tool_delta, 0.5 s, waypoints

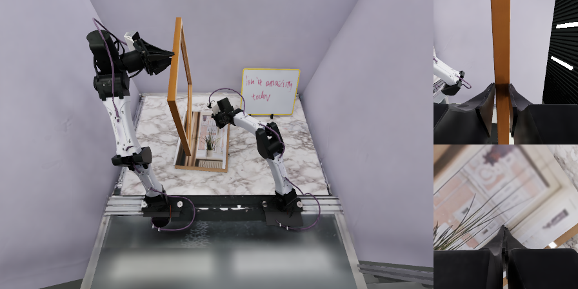R 11 920 667, -47 75 46, 70 0 72, 0. L -150 374 544, 85 1 52, 0 -100 1, 20. Camera 959, 1 87 49, 100 -1 0

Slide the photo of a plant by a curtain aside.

R489499506502498500500 L500500500500500500480
